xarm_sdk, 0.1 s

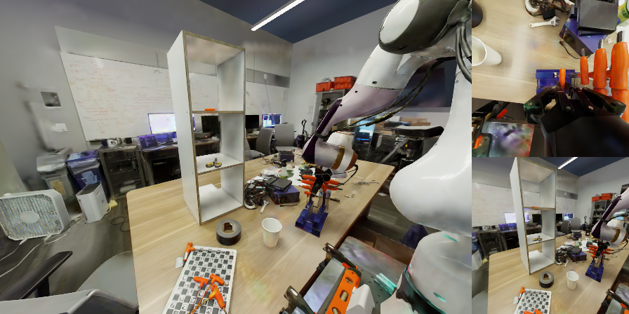R 404 -308 191, 27 -7 -96, 23 -97 13, 12. Camera 74 430 602, 78 -56 -28, -58 -81 -1
arm.set_servo_cartesian([404.3, -307.8, 191.3, 172.3, -14.1, 15.1])
arm.set_gripper_position(129)

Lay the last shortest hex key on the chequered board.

arm.set_servo_cartesian([405.4, -264.0, 257.8, 176.4, -15.3, 12.6])
arm.set_gripper_position(0)
